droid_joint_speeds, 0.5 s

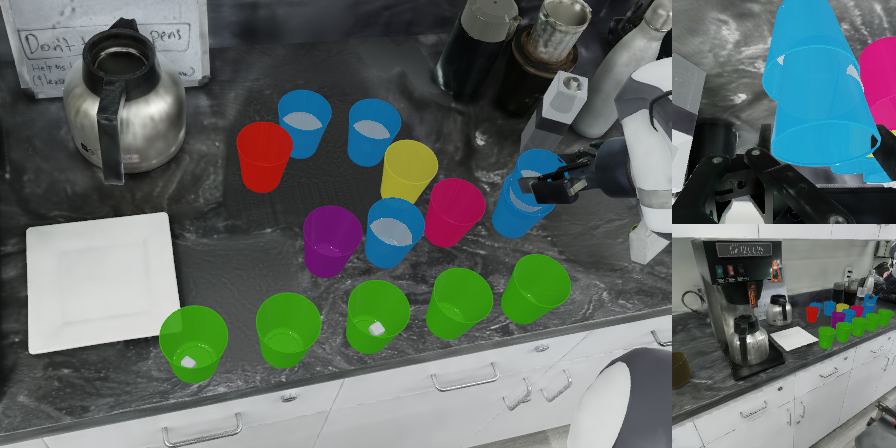R joints -36 28 -2 -98 51 133 -98, 640 -362 135, 55 27 -79, -43 90 1, 74. Camera 178 164 854, 49 -26 -83, -24 -96 15

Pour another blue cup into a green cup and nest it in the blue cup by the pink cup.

[-0.01, 0.06, 0.02, -0.01, 0.04, 0.05, -0.07, 0.61]
